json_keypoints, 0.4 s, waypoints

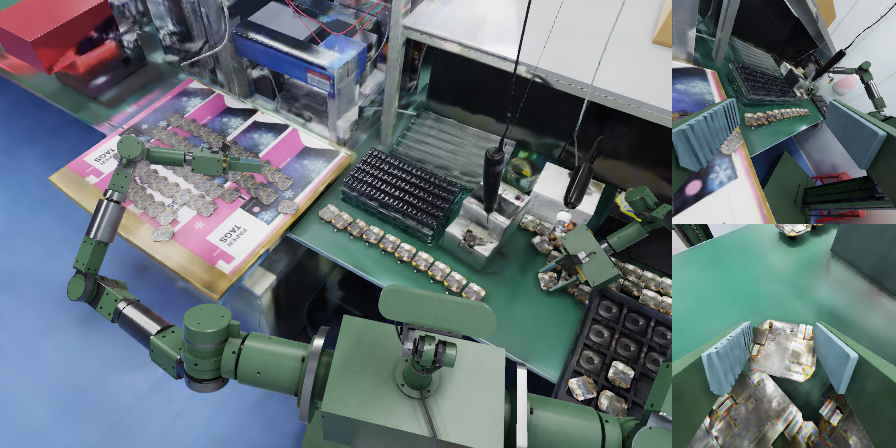R 470 -345 27, -33 63 -70, 89 46 0, 53. L 494 458 248, 32 -91 -25, -69 -41 60, 80. Camera -264 66 1119, 58 14 -80, 23 -97 0
{"right": {"points": [509.9, -421.3, 110.7, 437.4, -362.2, 26.9, 502.5, -328.3, 26.7]}, "left": {"points": [455.9, 567.6, 278.0, 459.6, 437.7, 277.4, 528.6, 478.3, 217.7]}}

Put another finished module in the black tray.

{"right": {"points": [472.0, -452.2, 157.8, 405.9, -389.5, 74.2, 458.7, -361.5, 74.8]}, "left": {"points": [455.8, 564.1, 277.1, 458.7, 434.1, 276.0, 527.6, 474.7, 215.7]}}
